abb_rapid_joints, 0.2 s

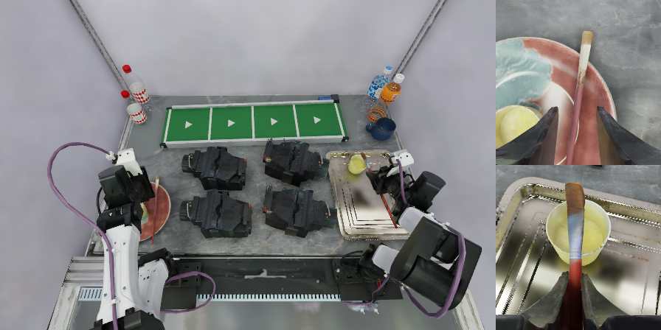R joints -37 70 16 25 -48 -22, 297 -371 80, 91 26 -31, 28 -96 0, 8. L joints 18 44 33 -26 3 2, 246 378 134, 76 20 -61, 26 -97 0, 27. Camera -104 34 853, 50 2 -87, -2 -100 -3
T_ROB_R: MoveAbsJ [-36.7,69.6,16.1,25.3,-48.1,-22.0], vmax, fine, tool0;
T_ROB_R: g_MoveTo 8.3;
T_ROB_L: MoveAbsJ [18.1,44.4,32.9,-26.3,3.0,2.3], vmax, fine, tool0;
T_ROB_L: g_MoveTo 26.8;

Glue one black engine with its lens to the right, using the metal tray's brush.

T_ROB_R: MoveAbsJ [-36.5,73.5,13.0,33.1,-46.6,-20.9], vmax, fine, tool0;
T_ROB_R: g_MoveTo 0.0;
T_ROB_L: MoveAbsJ [17.8,44.8,33.2,-27.0,2.5,2.4], vmax, fine, tool0;
T_ROB_L: g_MoveTo 27.8;
